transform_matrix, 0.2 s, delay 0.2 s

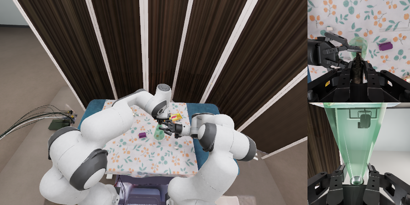R 457 -92 214, 4 99 15, -100 3 2, 37. L 453 -80 292, 1 -1 -100, -3 100 -1, 21. Camera -41 -49 1077, 64 3 -77, 7 -100 3
right matrix: -0.012 -0.999 0.037 0.457 0.155 0.035 0.987 -0.092 -0.988 0.017 0.154 0.214; gripper: 0.037
left matrix: -1.000 -0.027 0.005 0.453 -0.027 1.000 -0.005 -0.080 -0.005 -0.006 -1.000 0.292; gripper: 0.021

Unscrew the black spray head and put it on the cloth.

right matrix: 0.003 -0.999 0.039 0.454 0.146 0.039 0.988 -0.090 -0.989 0.003 0.146 0.212; gripper: 0.000
left matrix: -0.722 -0.692 0.000 0.453 -0.692 0.722 -0.002 -0.081 0.001 -0.001 -1.000 0.292; gripper: 0.000
